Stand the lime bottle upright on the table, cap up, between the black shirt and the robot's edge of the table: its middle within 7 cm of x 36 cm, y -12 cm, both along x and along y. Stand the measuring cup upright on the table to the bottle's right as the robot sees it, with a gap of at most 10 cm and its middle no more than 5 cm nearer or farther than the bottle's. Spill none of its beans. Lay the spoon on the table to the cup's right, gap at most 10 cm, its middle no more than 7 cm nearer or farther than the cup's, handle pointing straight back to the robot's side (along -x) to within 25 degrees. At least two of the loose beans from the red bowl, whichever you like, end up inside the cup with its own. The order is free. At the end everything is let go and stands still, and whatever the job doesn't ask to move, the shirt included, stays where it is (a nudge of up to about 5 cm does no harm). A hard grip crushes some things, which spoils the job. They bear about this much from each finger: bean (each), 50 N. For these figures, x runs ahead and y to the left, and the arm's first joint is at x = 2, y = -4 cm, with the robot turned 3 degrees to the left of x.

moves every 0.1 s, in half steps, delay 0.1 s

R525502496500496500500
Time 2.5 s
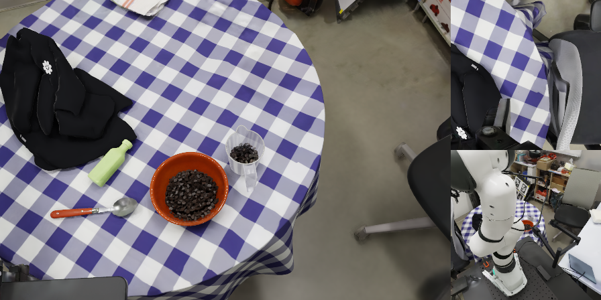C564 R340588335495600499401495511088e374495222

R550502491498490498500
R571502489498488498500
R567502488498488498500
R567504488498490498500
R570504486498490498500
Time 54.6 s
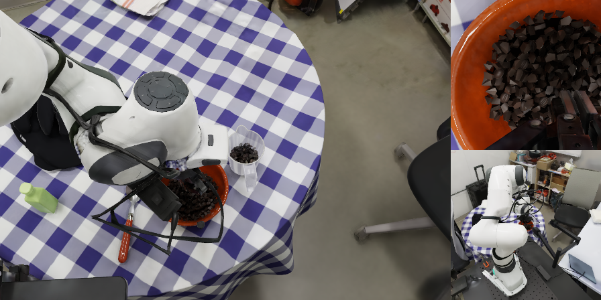C564 R477692325501600500425501566007e420539283

R531454518500474502494
R538462523500472500494
R540466526500472500494
R543474532500474502494
R547480533500474502494
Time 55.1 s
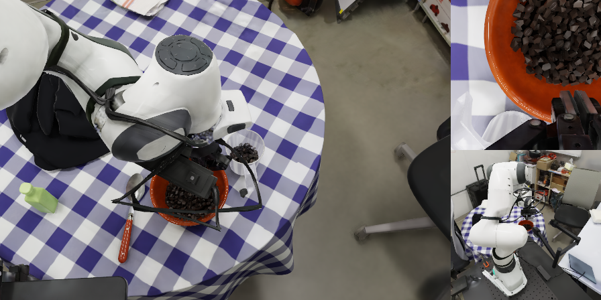C564 R487682332501600500410501545007e422536280

R553488532498472502494
R551494534498472502494
R545496533500476502494
R540498528500480500494
R531500520500484500494
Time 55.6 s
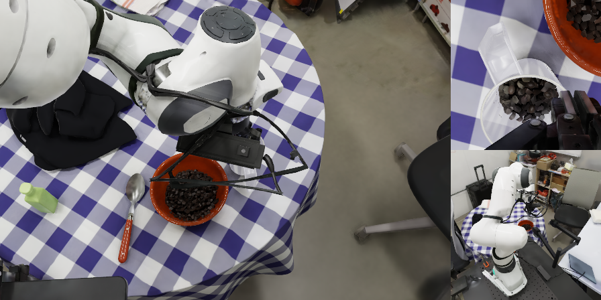C564 R500680339500600500402500522007e427542279

R516500515500492500494
R514500511500492502494
R515498509498490500494
R518500511498492500494
R512500510500494500494
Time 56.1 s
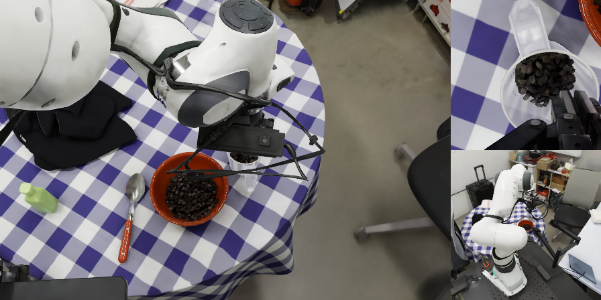C564 R504680342501600500401501513007e430547279

R512500510500494502494
R513498508500494502494
R513500508500494500494
R509500508500494500494
R504500503
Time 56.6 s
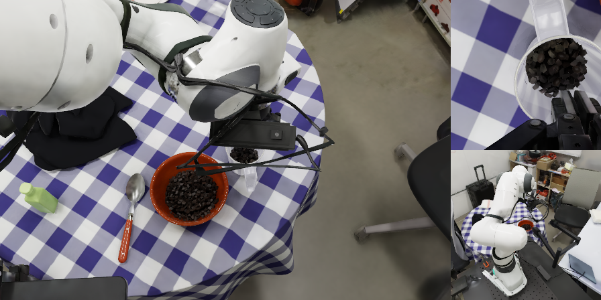C564 R507679344500600501400500508007e431549279

hold
hold
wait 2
R501518496
R499536492
R501548494
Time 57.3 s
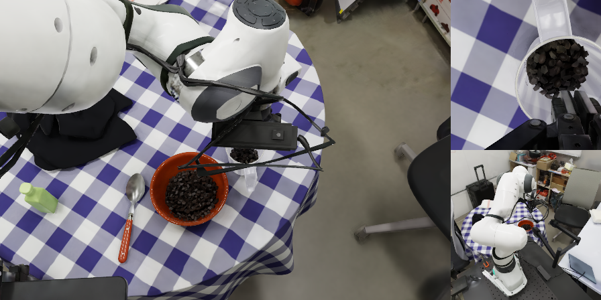C564 R507683343499600500400499508007e432551279

R502542500
R502530502
R502514500
R502512500
R502514502
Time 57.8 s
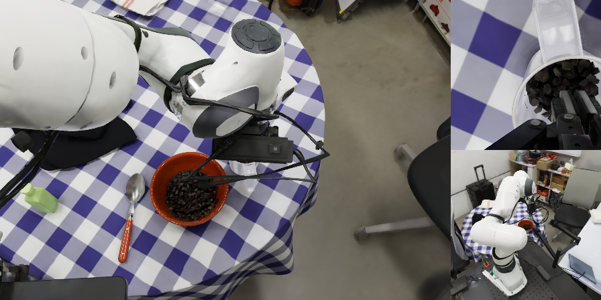C564 R507690343500600500400500508007e433557280

R502520502
R502518502
R502512502
R502512502
R502512500
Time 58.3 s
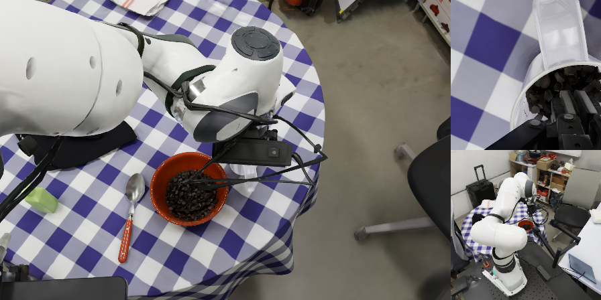C564 R506694343499600500400499508007e434560281

R502510500500500500514
R502504502500500500513
R502500502500500500512
hold
hold
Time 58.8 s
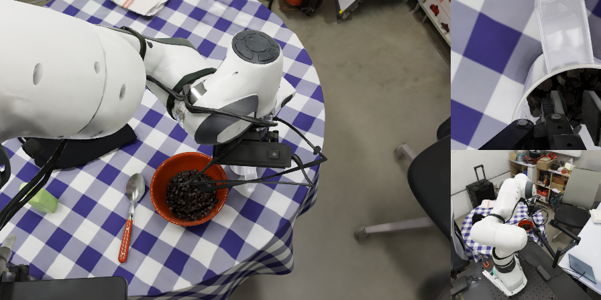C564 R507695343500600500400500508019e434560281

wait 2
R500474500500496500508
R500448500500494500508
R499428496500488500514
R498430491500482500508
R498440479500482500514
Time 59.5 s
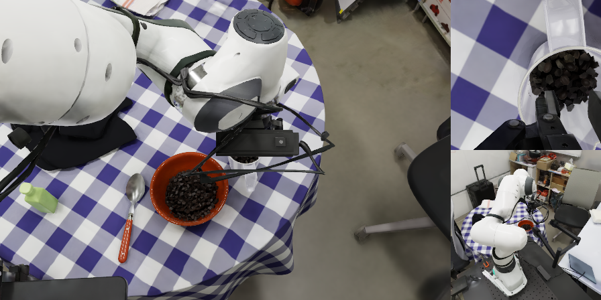C564 R507683343500600500400500498035e433552279

R499440471500482500508
R501462472500488500514
R500486480500492502507
R499504486500494500506
R500500488502494500500
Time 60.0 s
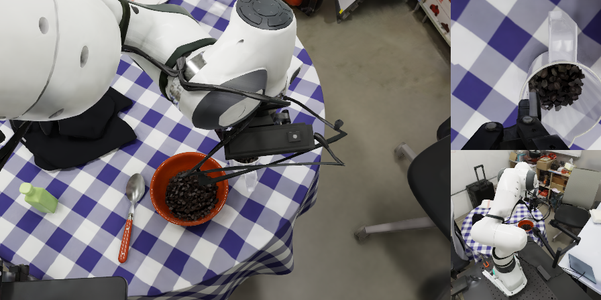C564 R508675337500600499401500488050e432543274

R500494488502494500500
R503494486500496500500
R502498490
hold
hold
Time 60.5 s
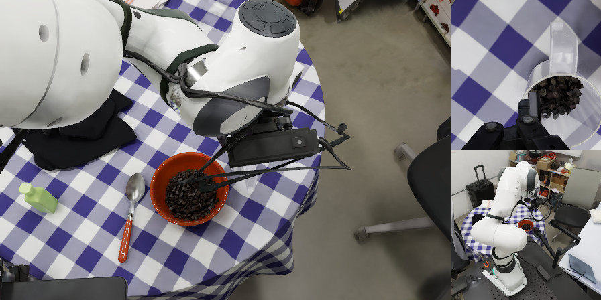C564 R508674334500600500401500485050e433542273

hold
hold
R500518488
R502538476
R505552472
R506546481
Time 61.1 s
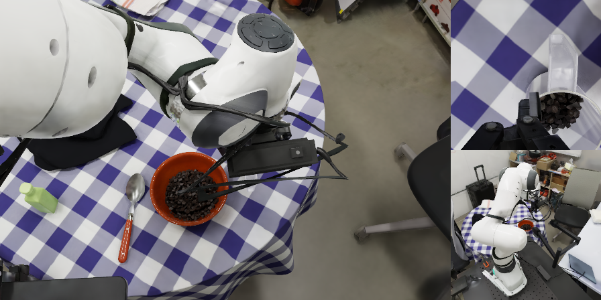C564 R509680330500600499401500485050e434543273

R502534490
R500516498
R502516500
R502518502
R502524500
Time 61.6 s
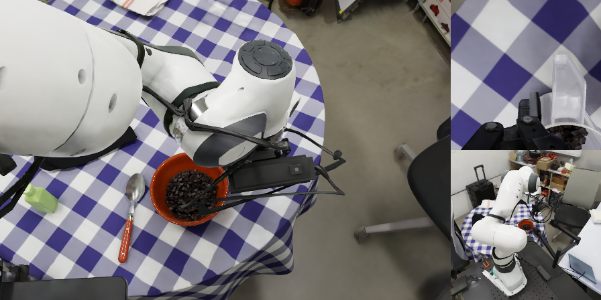C564 R509686328500600499401500485050e436547273

R502520502
R502514502
R502514502
R502516500
R502514500
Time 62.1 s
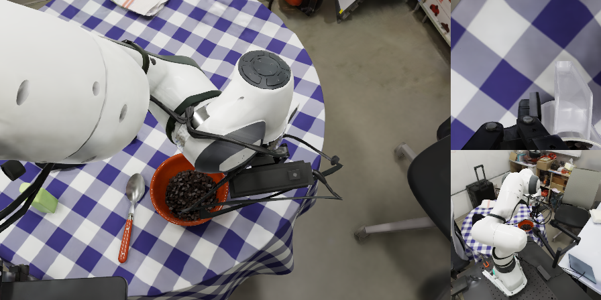C564 R509691328500600499401500485050e437550274

R500506502502498500460
R499504504502498500460
R500502502502500500460
R500502500500500500462
R500502500500500500471
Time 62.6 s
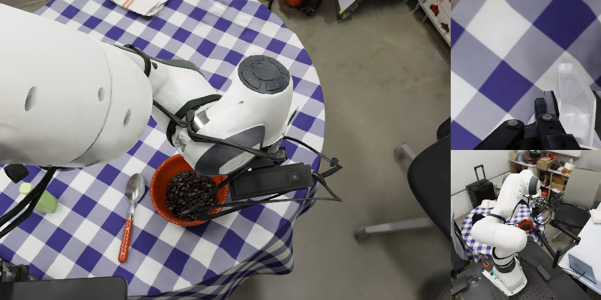C564 R509691328500600500401500484024e437551274

R500502502500500500476
R500502502500500500476
R500502502500500500476
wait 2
R500476500
R500452500
R498428498500498502490
R497426495500496502490
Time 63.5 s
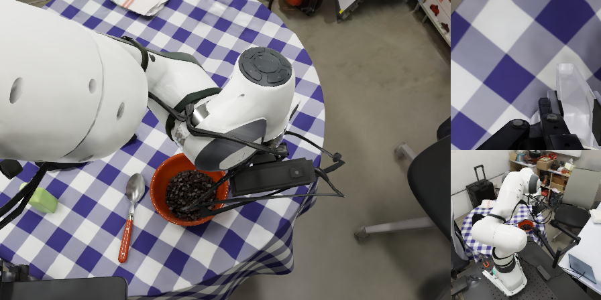C564 R509683329500600500401500483024e435546272

R495434495500494500490
R491436494
R474440489500496500490
R458446484500496500490
R443468477500496500490
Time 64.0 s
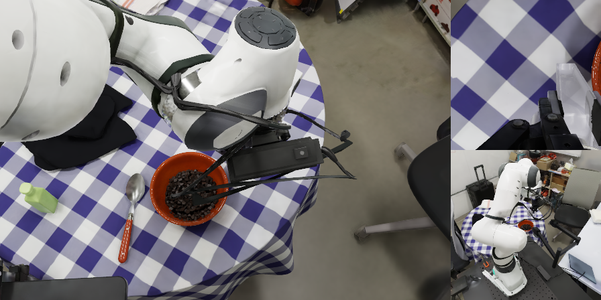C564 R505668327500600500402500479024e430533268

R439482477500496500490
R437494476500496500490
R439494479500494498490
R437494478
R437496476500496498490
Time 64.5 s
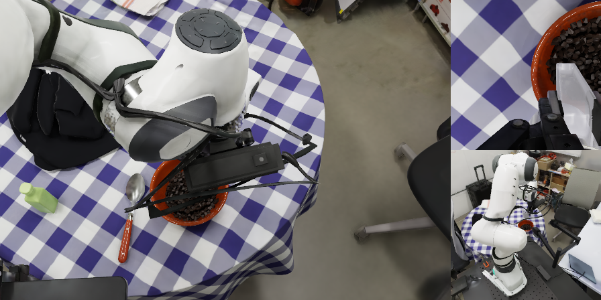C564 R488666322499600500403500475024e423523265

R437496476
R437496476500496500490
R437494478500494500490
R439494479
R439496477500496498490
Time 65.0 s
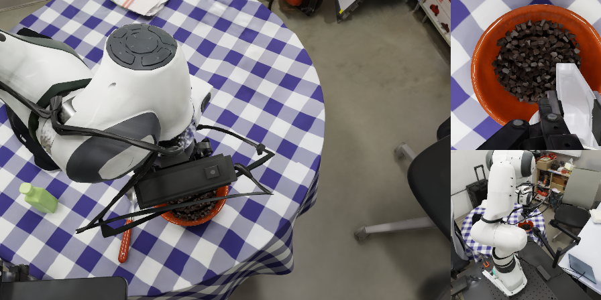C564 R472666316499600500404499471024e416516262

R437496476
R437496478500496498490
R437496478
R439504479500496500490
R439508479
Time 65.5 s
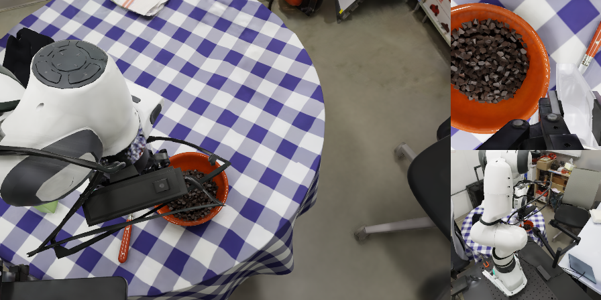C564 R455666311499600500406499467024e410511260

R443516479500496498490
R443522479500494498490
R447530480
R452534483500496498490
R454540485
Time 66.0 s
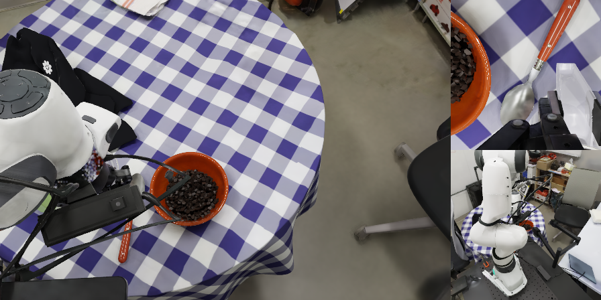C564 R440673306500600500407499463024e408511262

R454542483500496500490
R462542485
R474536489502498498490
R479530494502498498490
R487526495
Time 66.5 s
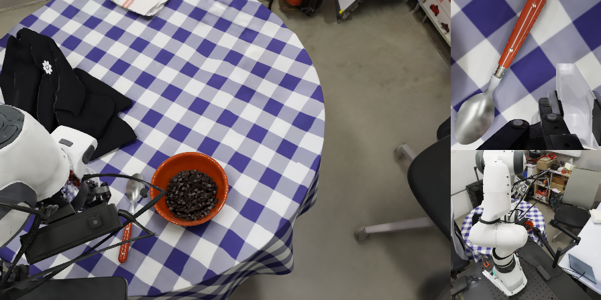C564 R430684303500600500408500460024e410517270

R494522497500498500490
R498518500
R498514500
R500510500
R500512500
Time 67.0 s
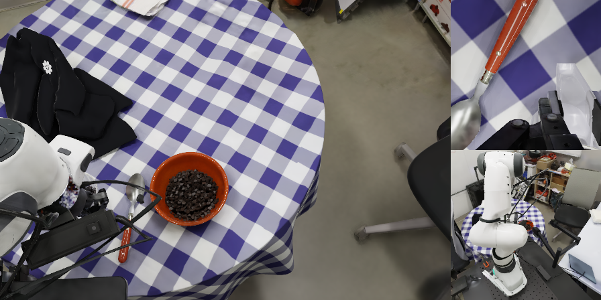C564 R429689303499600500409499459024e412521274

R500512500
R500514500
R502506500
hold
R502498500500500500522
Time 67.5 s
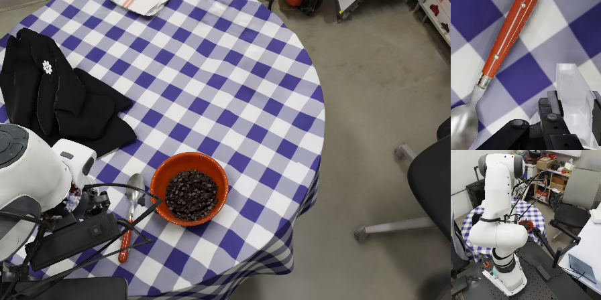C564 R429692303500600500409500460024e413524276

R500500498500500500522
R500500498500500500522
R500500498500500500515
R500500498500500500507
hold
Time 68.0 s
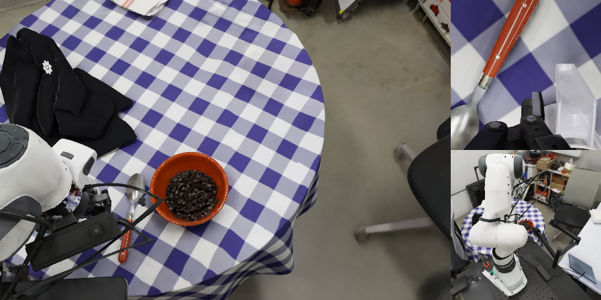C564 R429692303500600500409500459046e412522274

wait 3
R500476502
R500454502
R494436501
R489436502
R485440505498500500508
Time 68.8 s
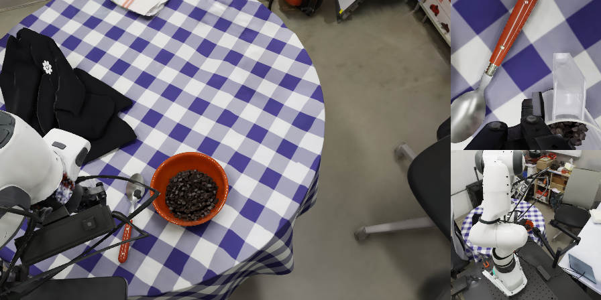C564 R429680303500600501409500459046e407514267

R484440507498500500508
R482440509500500500515
R482440507500500500509
R482442507500500502515
R480442511498500502508
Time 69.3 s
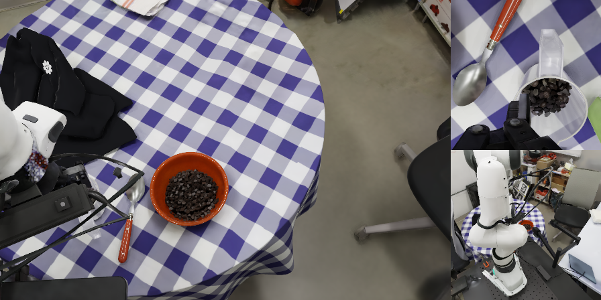C564 R425664306500600501409501459065e397504255

R480442511498500502515
R480440511500500500508
R478440510500500500515
R478442508500500502508
R487466506500500502507
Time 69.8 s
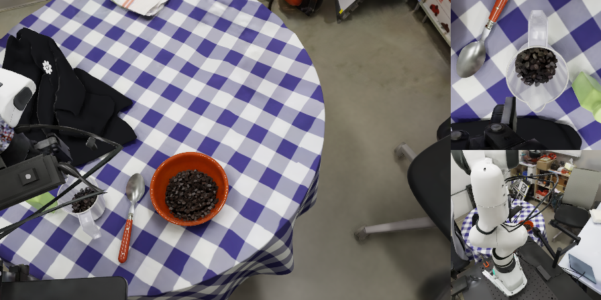C564 R420649309500600500409501459089e387498242

R494490501
R498506500
R500504502
hold
hold
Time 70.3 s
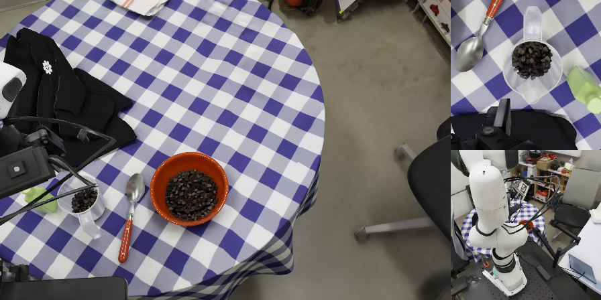C564 R420648309500600500409500459088e385497239

hold
hold
hold
hold
hold
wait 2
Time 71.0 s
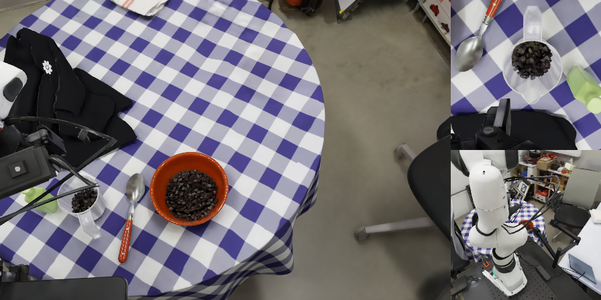C564 R420648309500600500409500459088e385497239

hold
hold
hold
hold
hold
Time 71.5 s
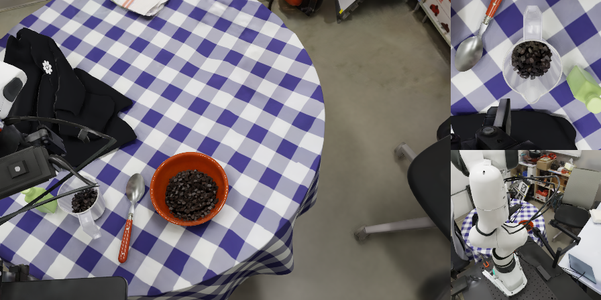C564 R420648309500600500409500459088e385497239

done
